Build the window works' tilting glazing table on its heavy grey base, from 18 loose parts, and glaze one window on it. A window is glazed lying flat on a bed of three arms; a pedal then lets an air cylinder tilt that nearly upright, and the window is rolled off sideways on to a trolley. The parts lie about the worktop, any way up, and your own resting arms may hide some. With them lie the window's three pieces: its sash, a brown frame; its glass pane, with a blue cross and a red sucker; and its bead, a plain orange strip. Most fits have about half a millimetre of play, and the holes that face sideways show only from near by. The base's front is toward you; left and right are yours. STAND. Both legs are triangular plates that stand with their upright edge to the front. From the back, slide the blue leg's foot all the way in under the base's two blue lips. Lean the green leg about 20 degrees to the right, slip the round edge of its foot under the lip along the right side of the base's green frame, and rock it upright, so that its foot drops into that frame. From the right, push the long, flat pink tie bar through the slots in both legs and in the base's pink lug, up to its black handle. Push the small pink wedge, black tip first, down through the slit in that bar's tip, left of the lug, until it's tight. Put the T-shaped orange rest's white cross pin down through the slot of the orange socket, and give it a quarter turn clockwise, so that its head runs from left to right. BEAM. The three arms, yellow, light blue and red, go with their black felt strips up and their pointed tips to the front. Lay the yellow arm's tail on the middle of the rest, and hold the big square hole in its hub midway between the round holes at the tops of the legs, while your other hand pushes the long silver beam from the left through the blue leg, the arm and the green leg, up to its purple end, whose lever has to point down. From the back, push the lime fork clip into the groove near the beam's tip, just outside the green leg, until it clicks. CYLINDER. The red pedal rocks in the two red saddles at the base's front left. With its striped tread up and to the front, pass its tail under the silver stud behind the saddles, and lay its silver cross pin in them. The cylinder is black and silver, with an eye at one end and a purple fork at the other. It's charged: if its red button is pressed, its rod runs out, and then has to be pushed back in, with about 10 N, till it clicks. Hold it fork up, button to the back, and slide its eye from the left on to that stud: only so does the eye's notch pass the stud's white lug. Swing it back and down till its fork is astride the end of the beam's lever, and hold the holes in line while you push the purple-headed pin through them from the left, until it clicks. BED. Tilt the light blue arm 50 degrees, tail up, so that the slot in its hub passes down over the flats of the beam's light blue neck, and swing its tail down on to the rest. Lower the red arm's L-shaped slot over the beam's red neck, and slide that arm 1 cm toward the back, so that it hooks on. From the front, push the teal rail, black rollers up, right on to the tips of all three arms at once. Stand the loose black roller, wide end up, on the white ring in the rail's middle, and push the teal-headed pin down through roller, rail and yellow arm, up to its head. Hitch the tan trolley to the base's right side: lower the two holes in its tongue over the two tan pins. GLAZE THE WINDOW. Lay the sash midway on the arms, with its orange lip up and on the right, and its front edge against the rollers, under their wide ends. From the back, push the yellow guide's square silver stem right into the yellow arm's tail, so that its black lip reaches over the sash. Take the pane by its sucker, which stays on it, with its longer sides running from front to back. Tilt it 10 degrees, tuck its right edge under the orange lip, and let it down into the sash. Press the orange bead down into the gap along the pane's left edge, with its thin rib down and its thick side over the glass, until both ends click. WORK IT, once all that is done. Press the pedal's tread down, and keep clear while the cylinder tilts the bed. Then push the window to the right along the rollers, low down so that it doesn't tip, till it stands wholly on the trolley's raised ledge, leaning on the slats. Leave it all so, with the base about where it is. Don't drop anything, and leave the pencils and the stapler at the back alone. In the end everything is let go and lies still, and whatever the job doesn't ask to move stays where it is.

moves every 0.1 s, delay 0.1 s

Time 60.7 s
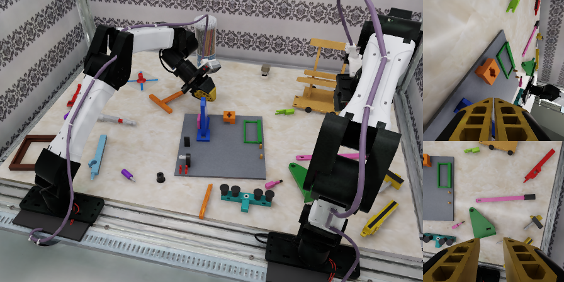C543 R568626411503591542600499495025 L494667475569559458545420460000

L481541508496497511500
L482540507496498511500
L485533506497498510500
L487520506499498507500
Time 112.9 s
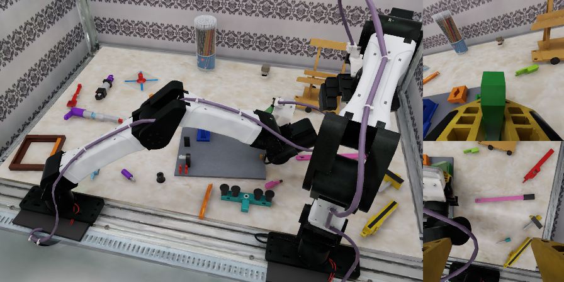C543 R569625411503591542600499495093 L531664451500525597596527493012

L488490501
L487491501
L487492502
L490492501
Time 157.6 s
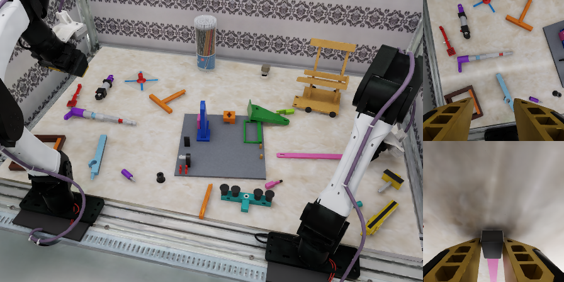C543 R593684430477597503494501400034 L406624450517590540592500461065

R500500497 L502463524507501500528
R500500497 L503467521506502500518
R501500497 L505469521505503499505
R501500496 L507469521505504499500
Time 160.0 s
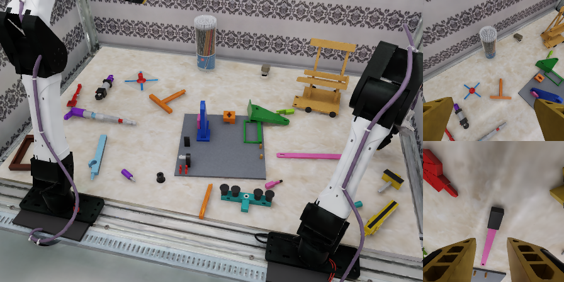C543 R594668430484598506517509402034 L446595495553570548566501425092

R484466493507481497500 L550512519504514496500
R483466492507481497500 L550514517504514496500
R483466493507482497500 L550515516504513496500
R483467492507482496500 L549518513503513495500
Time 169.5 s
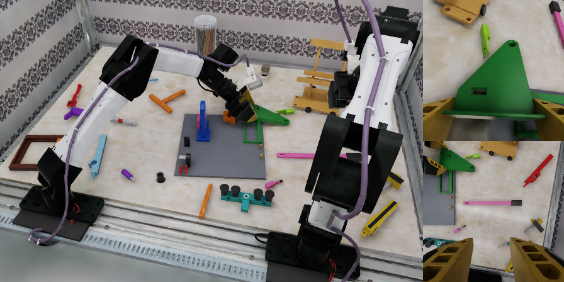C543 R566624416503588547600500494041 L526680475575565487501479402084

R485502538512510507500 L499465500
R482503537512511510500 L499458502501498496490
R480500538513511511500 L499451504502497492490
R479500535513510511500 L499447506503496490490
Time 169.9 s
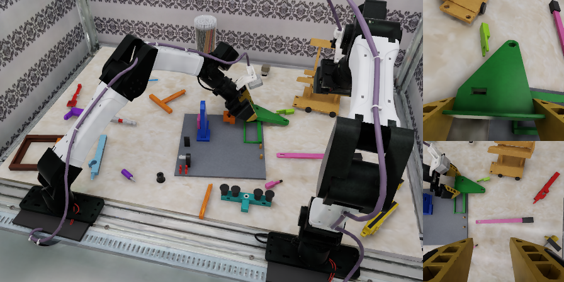C543 R559623428499581559599509489041 L525679474574566486503477403084

R476500533513509512500 L500432508506495485490
R472500531512508513500 L502419512508494480490
R480501522509507510500 L503424513508495481490
R480499523509507510500 L503419516509495479490
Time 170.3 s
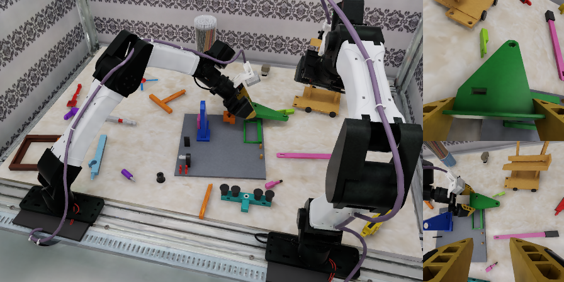C543 R549621436491573568596523487041 L524672474578562491507477403084

R476499522509506511500 L499418513509495477490
R466499523509505514500 L493416509508495476490
R477501517507504510500 L496424507508497479490
R478501517507505510500 L497418508510497477490
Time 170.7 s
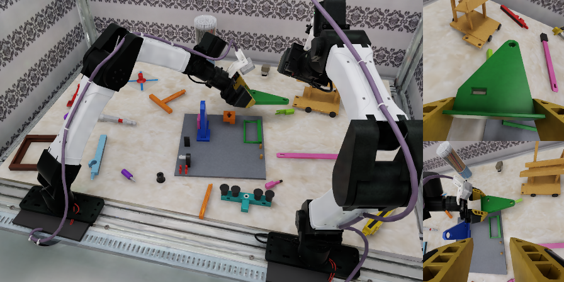C543 R539619442484566573592536488041 L522663476585552498511478403084

R474500516507505512500 L492416503511497476490
R478502512505503510500 L491427500509498480490
R475500512506503511500 L488422500510498477490
R486501509504504508500 L493429502510499480490
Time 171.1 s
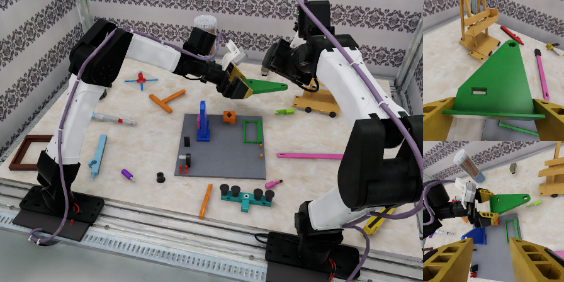C543 R532618445478560577588547489041 L520654477591541504513480403084

R478501509505503510500 L488428499510499479490
R472500508505502512500 L482424495511499477490
R478503507504502509500 L484430494511499480490
R474501506504501511500 L480425491512499478490
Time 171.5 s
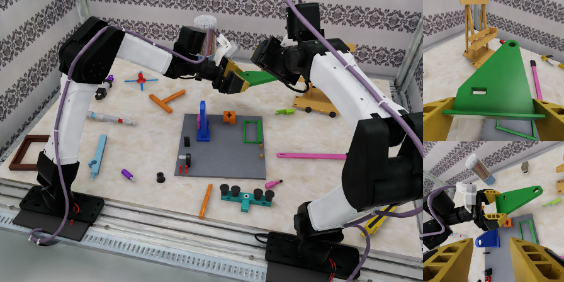C543 R522617446470555578582557492041 L515648475595532507514479403084

R478500506504502510500 L482425492513499478490
R472501504503501511500 L474429485512499478490
R472502502503501512500 L469429482512499477490
R478503502502501510500 L471433482512500478490
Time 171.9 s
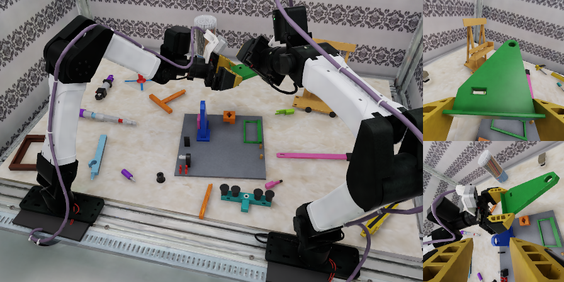C543 R513616446462549579575566495041 L509641471597520510514481403084

R480503501502501509500 L469436479512500479490
R481501501502501509500 L468440477512500479490
R485502501502501507500 L473447480511500483490
R488503501502502506500 L476449481512500484490
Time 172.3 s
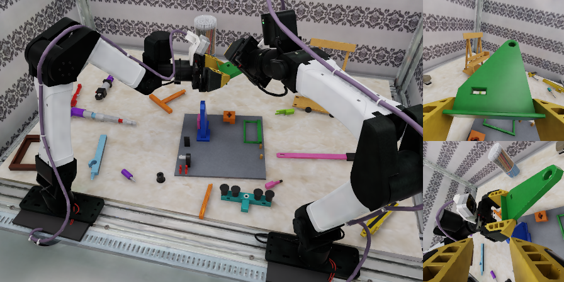C543 R506615445456545578569573497041 L501636465599508512513480403084

R489504501502502505500 L478451483512500484490
R491505501501502504500 L479457484511500486490
R493505501501502504500 L480458486510500487490
R495505501501502503500 L482458488510500488490
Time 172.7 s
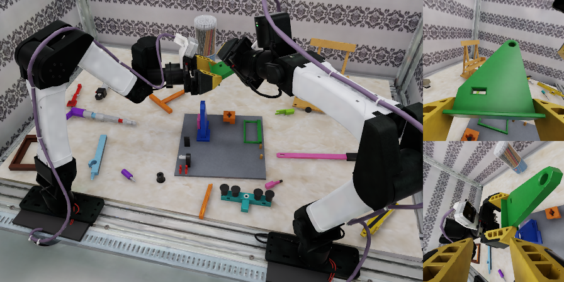C543 R502614444453542578564576498041 L497633461599502512512482402084

R495506501501502502500 L482459488510500489490
R496506501501501502500 L484460489510500489490
R497506501 L485463489510500490490
R497507501501502502500 L485465490509500490490
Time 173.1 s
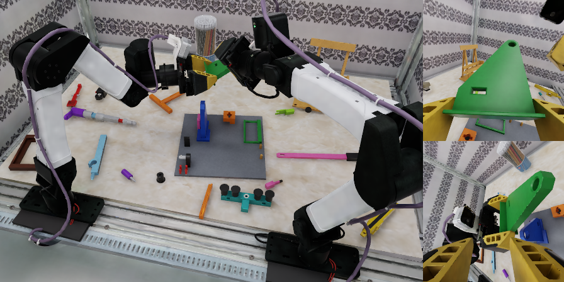C543 R500613444452540578562578498041 L494631459599498512511483402084

R497507501 L487466492509499491490
R499507501 L487466492509499491490
R501506502 L487466491509499491490
R501507502 L488467492508499492490
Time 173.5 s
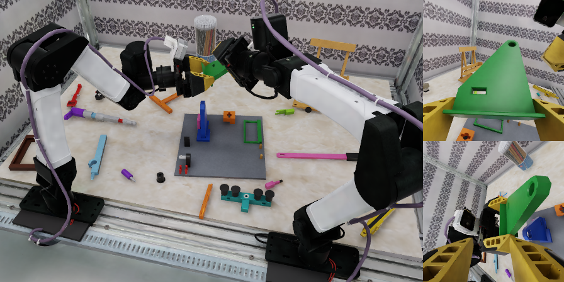C543 R499613444451539578560580498041 L493631457599495511510483402084

R501507502 L489467494508499492490
R501507502 L491468496508499493490
R502506501 L491469496508499493490
R502503501 L491470496508499493490
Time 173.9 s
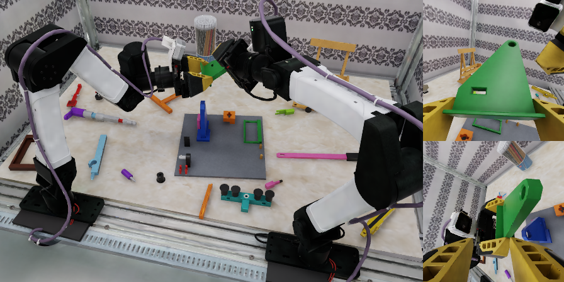C543 R499615444452539578561579498041 L492630456599494511510483402084

L491470496508499493490
L493473497507499494490
L495482497505500496490
L498493499
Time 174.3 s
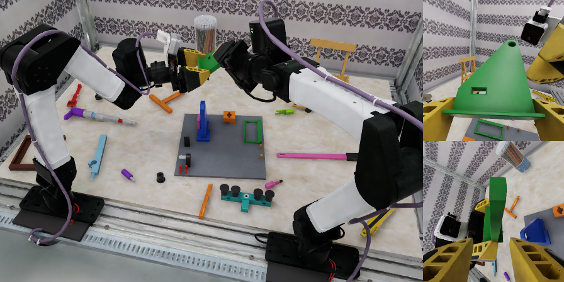C543 R500615444453539579561579498041 L490622455599487511510490401084

hold
L500504501
L501504501
L501504501
L501504501
L501504501
L501504501
L501504501
L501504501
L501504501
R496500503501500499500 L501503501
R492500506502501499500 L501503501
R490501511503502499500 L500503501
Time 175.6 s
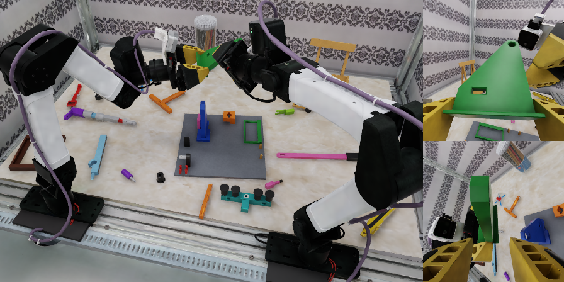C543 R499615444452539579561579498041 L490621455599487511509490401084

R491502515503503499500 L501503501
R495501515503503500500 L500503501
R497498513503503500500 L500502501
R497497513503502501500 L500502501
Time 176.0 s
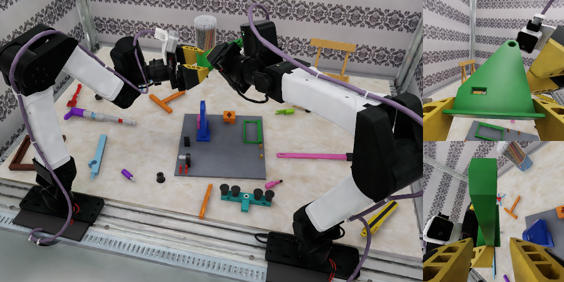C543 R496617446453538580562578499041 L490622455599487511509490401084

R497498512
R496500513
R496499513
R497497511
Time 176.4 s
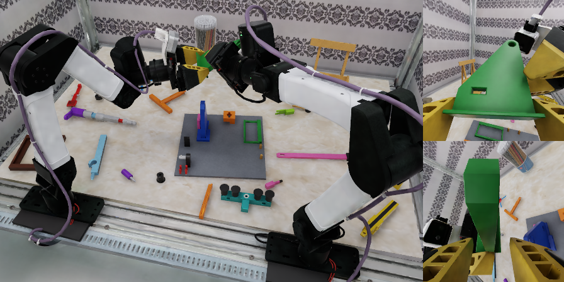C543 R495619448453538580562578499041 L490622455599487511509490401084

R498495509
R499492507
R499492507
R499493507
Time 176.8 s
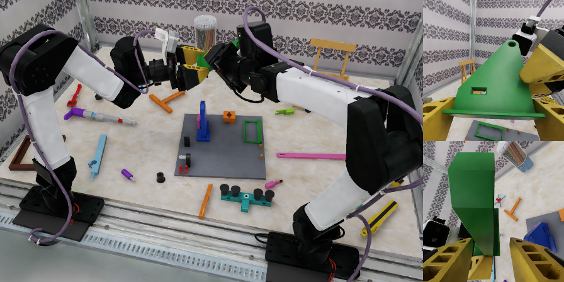C543 R495619449453538580562578499041 L490622455599487511510490401084

R499493507
R499493506
R500492504
R500492503
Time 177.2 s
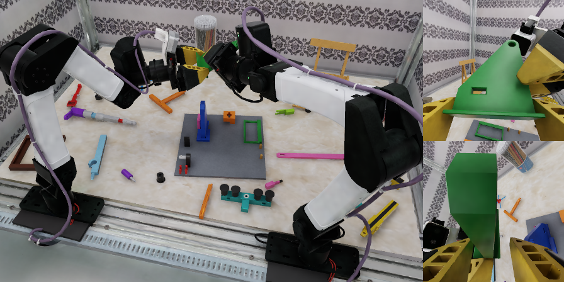C543 R494619450454538580562578499041 L490622455599488511510490401084

R500495502
R500498501
hold
hold
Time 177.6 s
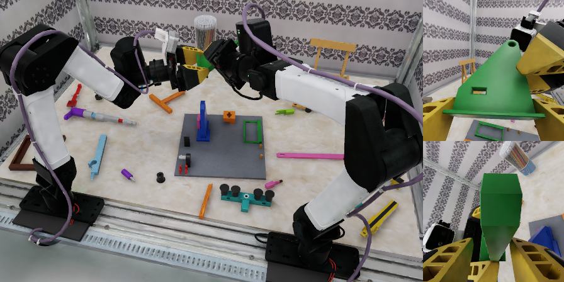C543 R494617451454536581561579500041 L490622455599488511510490401084

hold
R501501500499500500460
R501501500499500500460
R500501499499500500483
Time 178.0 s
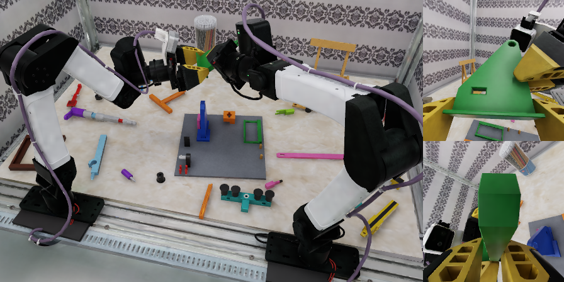C543 R495618451455537581561579498012 L490622455599487511510489401084

R499500499500499499489
R499500499500499499489
R499499499500499499489
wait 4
L501500500500500500514
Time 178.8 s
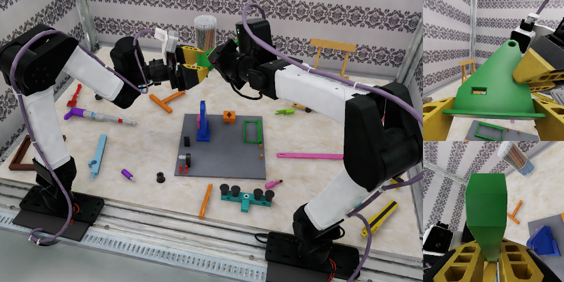C543 R495618451455537581561579498012 L490622455599487511510489401084

L500500500500500500510
L500500501500500500509
hold
hold
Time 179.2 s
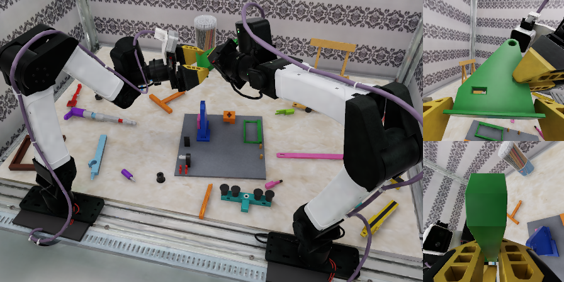C543 R495617451455537581563578499012 L490622455599487511510489401092

hold
L491501499
L481502498
L473504495
L469499491501502499500
R505510503501501498490 L472488491503502497500
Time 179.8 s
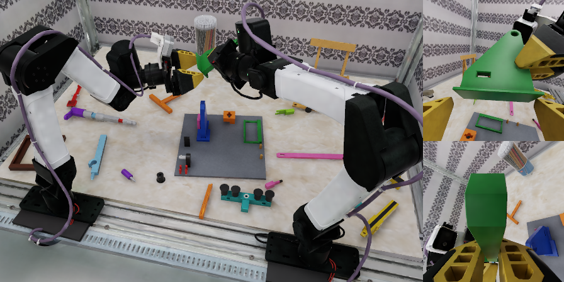C543 R495618451455538581563578499012 L484628456599491512511486402092

R510519507502502495490 L479479489504503496500
R516532511505504490490 L486467489505504495500
R521543514507504486490 L488461491504503495500
R523540516507505486490 L489462494503502496500
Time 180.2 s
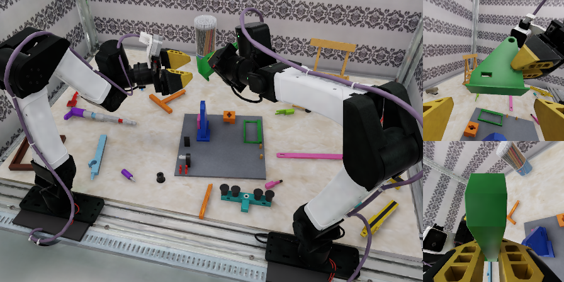C543 R496625451457540581567574500012 L479623455599489511509488401092

R527535516509506485490 L490466506498498499500
R528529515512506484490 L490471517494495502500
R530529514513506484490 L490475523491492504500
R532533510510507483490 L489484524489490506500
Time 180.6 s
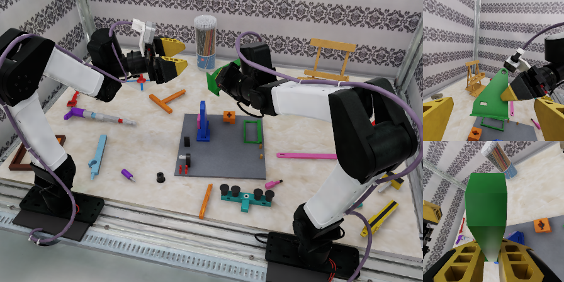C543 R502637454465541584577563501012 L476615459598489514513487402092

R533534507509507483490 L488491524488488507500
R533534504508507483490 L487496526489486508500
R526523504507506488490 L489496520492489506500
R527524500505506488490 L485493521494487507500
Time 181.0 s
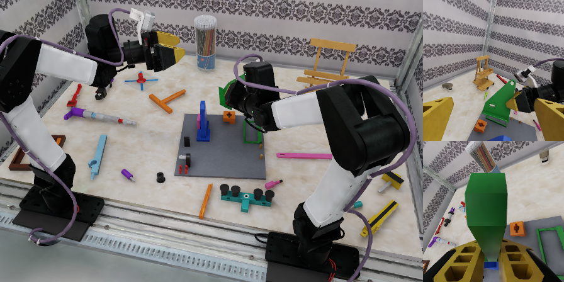C543 R510649455474544586586551500012 L473615466597499524523477406092

R528525497505505488490 L481489523495485508500
R530528495503506488490 L480484523496484508500
R531533493501506487490 L474484523496483510500
R530530492502506487490 L469488522494481513500
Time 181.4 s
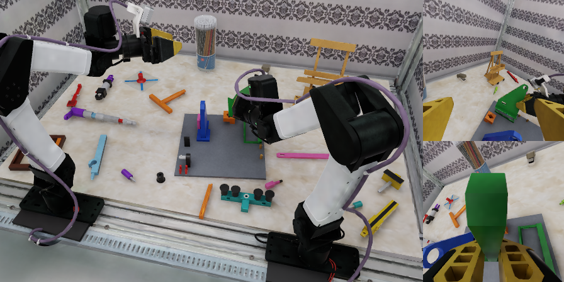C543 R515657453480546587591542498012 L469615472593509536537473411092

R529526491503505488490 L463493518492480516500
R528523491502505489490 L460495513491480517500
R522517494503505492490 L458498504490482518500
R518515497503504494490 L456501499489483519500
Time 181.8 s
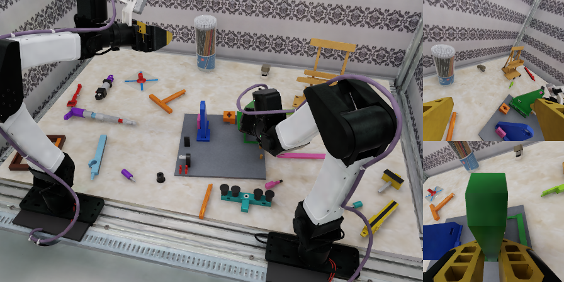C543 R521665450486548587594533497012 L458614479582527551557473423092

R514515497503504496490 L455502492489484520500
R513515497502503497490 L454502486489485520500
R511510497502503497490 L452502479488486521500
R511505498503503498490 L451502473488487521500
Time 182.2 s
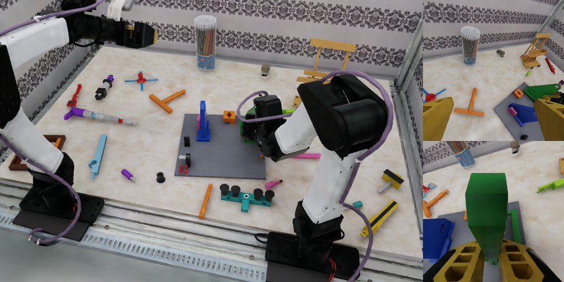C543 R522669450487548587595532497012 L446616478566548558573476436092

R510502498503503498490 L464500477492491515500
R510504497502504498490 L466500472491493515500
R511506496501504498490 L464500469491493515500
R511507496500504498490 L468495472493494513500
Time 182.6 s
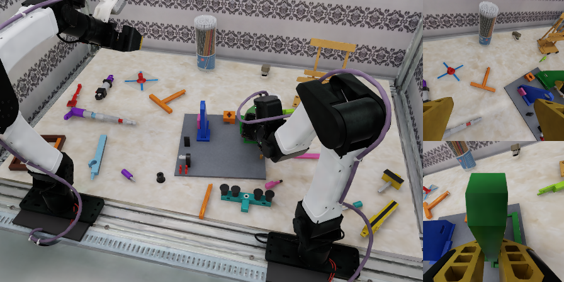C543 R522668450487546588595532497012 L435618472552564556581482445092

R510505497500503498490 L467494468493494514500
R507502499 L466494463492495514500
R504499500 L468494465492495513500
L467494462492496514500
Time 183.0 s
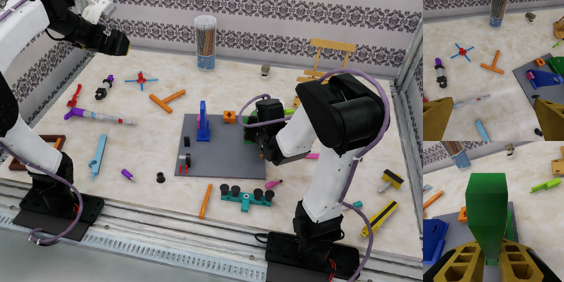C543 R524669450490547588595530495012 L427619466542574553586487450092

L467494458491496514500
L471494462492497512500
L471495462493497512500
L472495462493497511500
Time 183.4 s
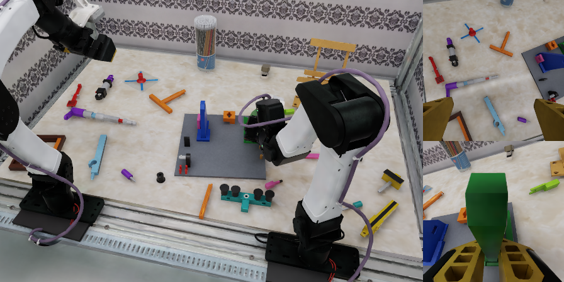C543 R524669450491546588595530495012 L418619457529584546589494455092

L478495469495498509500
L480496473496498508500
L481499475496498507500
L485498480497498505500
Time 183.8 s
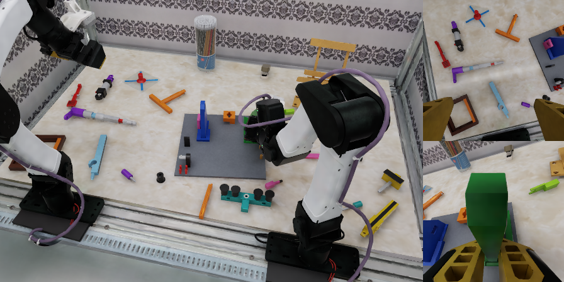C543 R524669450491546588595530494012 L412620451522589541590498457092

L487501484498498504500
L489504489498498503500
L489506491498498502500
L491508492498498501500
